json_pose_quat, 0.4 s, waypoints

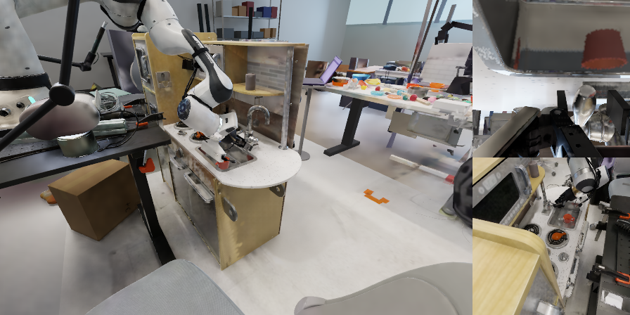R 665 -270 27, 76 7 -64, -10 100 -1, 40. Camera 186 -949 447, 46 74 -49, 85 -53 0
{"arm": {"position": [0.665, -0.270, 0.027], "rotation": [0.421, -0.044, 0.906, 0.018], "gripper": 0.040}}

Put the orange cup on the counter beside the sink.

{"arm": {"position": [0.625, -0.266, 0.054], "rotation": [0.391, -0.048, 0.919, 0.021]}}
